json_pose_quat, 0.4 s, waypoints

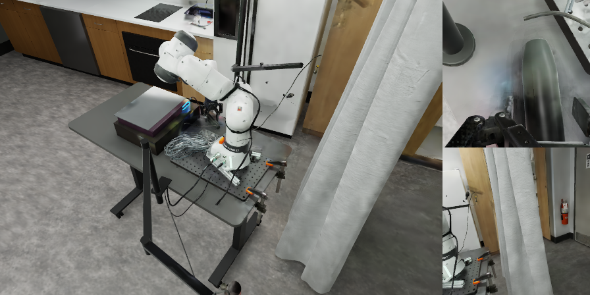R 216 303 17, -34 -27 -90, -85 49 17, 67. Camera -857 -468 1075, 60 39 -70, 55 -84 0
{"arm": {"position": [0.216, 0.303, 0.017], "rotation": [0.221, 0.503, -0.835, 0.029], "gripper": 0.067}}

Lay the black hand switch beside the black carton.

{"arm": {"position": [0.232, 0.314, 0.057], "rotation": [0.223, 0.502, -0.835, 0.027], "gripper": 0.074}}
